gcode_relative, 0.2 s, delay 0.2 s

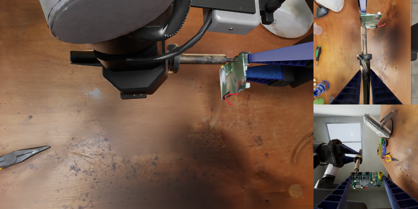R 301 -40 189, 0 100 -1, 0 -1 -100, 67. L 298 90 224, -1 -38 -93, -100 1 0, 21. Camera 154 201 709, 18 -24 -95, -5 -97 23

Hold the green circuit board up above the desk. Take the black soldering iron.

T1 G91 G1 X0.0 Y0.0 Z0.0 A0.0 B0.0 C0.0 S26.5
T2 G91 G1 X-0.3 Y-2.8 Z0.4 A0.0 B0.0 C0.0 S0.0
